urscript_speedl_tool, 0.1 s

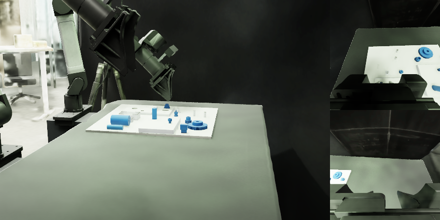R -80 97 809, 74 66 -12, -15 -1 -99, 73. L 11 272 1399, 70 70 -11, -19 4 -98, 29. Camera 333, 0 22 97, 100 0 0

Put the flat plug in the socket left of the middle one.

speedl(in_tool([0.000, 0.000, 0.000, 0.00, 0.00, 0.00]), a=5) # right
rq_move(3) # right
speedl(in_tool([0.015, 0.110, 0.022, 0.00, -0.02, -0.15]), a=5) # left
rq_move(156) # left
